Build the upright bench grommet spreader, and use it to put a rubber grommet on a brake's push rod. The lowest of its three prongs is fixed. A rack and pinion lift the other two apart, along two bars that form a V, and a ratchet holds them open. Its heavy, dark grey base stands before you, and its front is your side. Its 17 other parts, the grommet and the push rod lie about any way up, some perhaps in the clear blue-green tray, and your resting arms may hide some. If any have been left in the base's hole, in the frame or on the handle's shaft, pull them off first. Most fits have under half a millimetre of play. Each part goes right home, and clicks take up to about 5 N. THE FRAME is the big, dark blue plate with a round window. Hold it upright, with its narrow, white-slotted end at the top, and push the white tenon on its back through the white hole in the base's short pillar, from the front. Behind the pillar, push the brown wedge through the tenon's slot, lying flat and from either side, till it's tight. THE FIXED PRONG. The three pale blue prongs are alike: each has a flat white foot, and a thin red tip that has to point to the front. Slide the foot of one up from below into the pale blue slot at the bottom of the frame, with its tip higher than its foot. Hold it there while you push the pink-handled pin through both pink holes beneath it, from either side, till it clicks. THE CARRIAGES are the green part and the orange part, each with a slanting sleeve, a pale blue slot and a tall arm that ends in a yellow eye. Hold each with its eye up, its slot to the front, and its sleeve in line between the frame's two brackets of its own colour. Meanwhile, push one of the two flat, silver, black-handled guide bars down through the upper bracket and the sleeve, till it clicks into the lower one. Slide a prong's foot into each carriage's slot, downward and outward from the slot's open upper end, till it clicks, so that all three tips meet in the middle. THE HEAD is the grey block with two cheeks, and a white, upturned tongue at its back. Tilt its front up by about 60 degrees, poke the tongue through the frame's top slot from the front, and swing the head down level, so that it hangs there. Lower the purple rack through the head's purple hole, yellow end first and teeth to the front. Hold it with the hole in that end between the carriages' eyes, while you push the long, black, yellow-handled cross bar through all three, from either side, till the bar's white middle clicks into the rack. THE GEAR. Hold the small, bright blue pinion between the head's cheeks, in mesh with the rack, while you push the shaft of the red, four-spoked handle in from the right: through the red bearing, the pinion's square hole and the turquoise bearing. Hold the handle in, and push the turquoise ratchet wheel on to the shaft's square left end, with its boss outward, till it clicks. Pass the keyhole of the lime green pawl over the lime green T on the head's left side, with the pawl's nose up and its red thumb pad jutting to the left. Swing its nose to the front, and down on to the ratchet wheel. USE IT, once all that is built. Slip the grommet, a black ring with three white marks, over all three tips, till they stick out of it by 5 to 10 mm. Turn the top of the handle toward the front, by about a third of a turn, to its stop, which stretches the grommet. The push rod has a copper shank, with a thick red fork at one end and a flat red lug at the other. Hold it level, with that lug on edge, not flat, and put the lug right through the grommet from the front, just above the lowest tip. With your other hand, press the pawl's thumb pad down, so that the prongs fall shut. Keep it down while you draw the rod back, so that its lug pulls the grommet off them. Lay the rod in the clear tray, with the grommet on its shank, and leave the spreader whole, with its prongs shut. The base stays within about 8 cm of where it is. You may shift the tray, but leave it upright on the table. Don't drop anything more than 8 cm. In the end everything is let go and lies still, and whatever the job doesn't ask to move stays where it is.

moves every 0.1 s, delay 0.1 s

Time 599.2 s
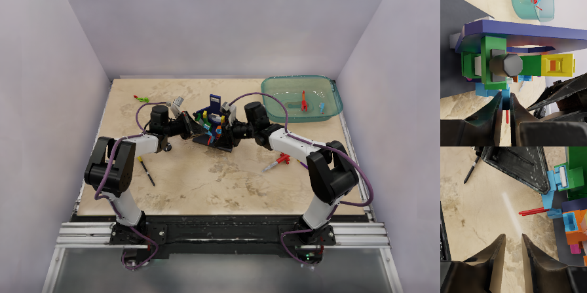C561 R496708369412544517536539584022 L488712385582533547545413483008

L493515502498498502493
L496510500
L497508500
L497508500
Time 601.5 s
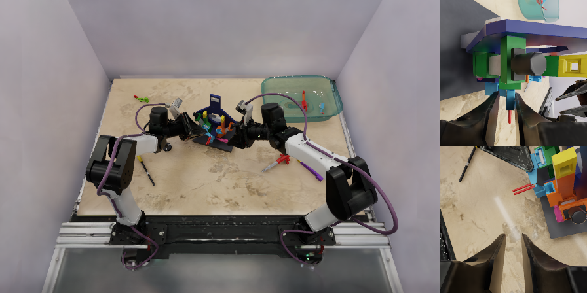C561 R510702368416546529548537579022 L486715386581535547547413483019

R533505515497511493500 L492493493
R531499518499510494500 L489491491
R531495523500510494500 L486490489
R537495529500512493500 L484489487
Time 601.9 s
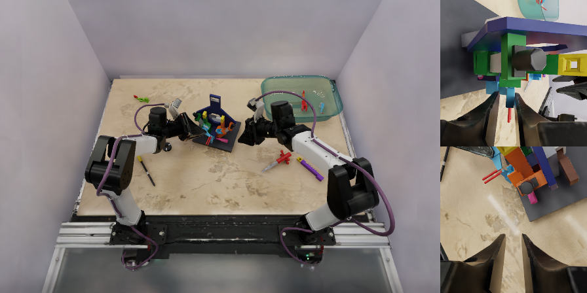C561 R521705373423553537560538570022 L485714385581534547547413483019

R530497523500509494500 L486490488
R530504521498509494500 L487491488
R532508520496509494500 L487491488
R538507526496511493500 L486490487
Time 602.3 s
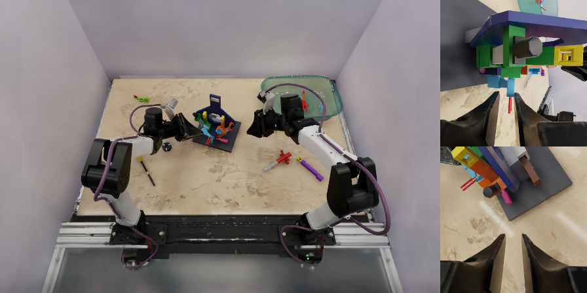C561 R530703381430555545568535564022 L482713384581534548547413483019

R531504521497509494500 L488491488
R531504520497508494500 L492491489
R532505518497508494500 L508479490504506497500
R539505524496510494500 L517471490508509496500
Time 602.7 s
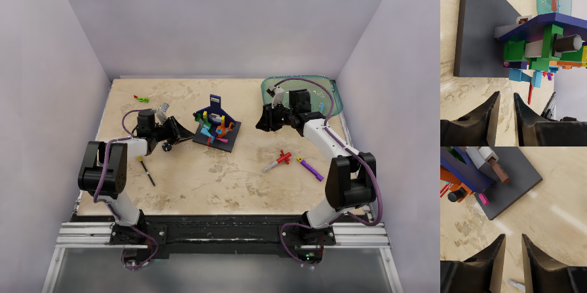C561 R539703388437560550576534555022 L473718384575541551552415493017

R533505518497509494500 L518469491508509495500
R533505517497508494500 L519468491509510494500
R534506516497508494500 L518469491508510494500
R540505521496509494500 L515474492507509494500
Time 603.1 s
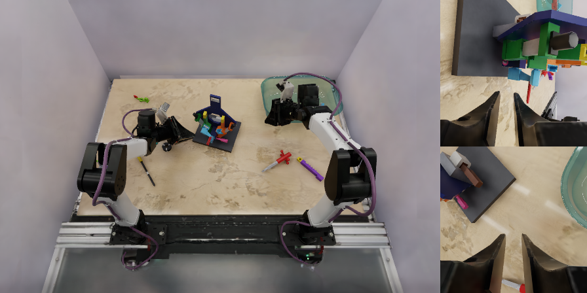C561 R549704394444563554582533547022 L474716383576541551552415491017

R534506516497508495500 L510482495505507495500
R535506514496508494500 L506489498503504497500
R535507513496508494500 L503494500501502498500
R542506518496510494500 L502497502
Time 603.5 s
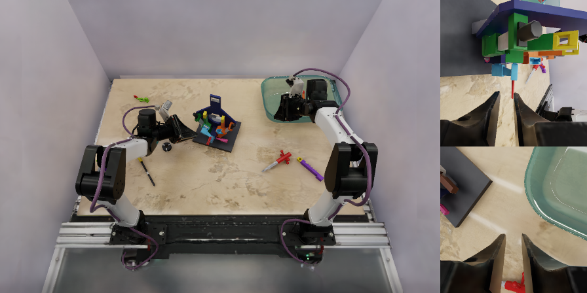C561 R559705400451567557587531538022 L477712381580536548548414484017

R535506514497508495500 L501497503
R537507511497508494500 L500498503
R536507511497508494500 L500499503
R543506516497509493500 L500499503
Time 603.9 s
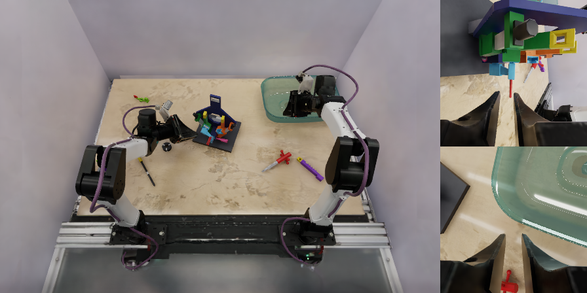C561 R569706404459570559591528530022 L477711381581535547547413483017

R536506512497508495500 L499499503
R534506510497507495506 L499500502
R530506507497507495506 L499502501
R529505509497506495506 L499503500
